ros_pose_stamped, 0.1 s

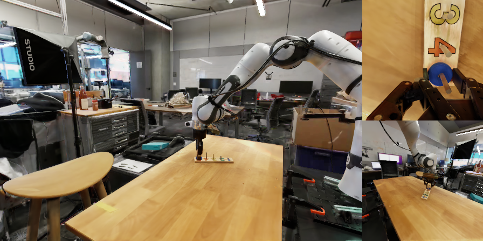R 667 -71 25, 0 0 -100, -50 87 0, 43. Camera 263 828 432, 49 -85 -20, -86 -50 1
pose: {position: {x: 0.6668, y: -0.0709, z: 0.0252}, orientation: {x: 0.257, y: -0.966, z: -0.001, w: 0.001}}
gripper: {position: 0.0431}

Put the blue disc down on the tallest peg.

pose: {position: {x: 0.6668, y: -0.0709, z: 0.0251}, orientation: {x: 0.257, y: -0.966, z: -0.001, w: 0.001}}
gripper: {position: 0.0497}
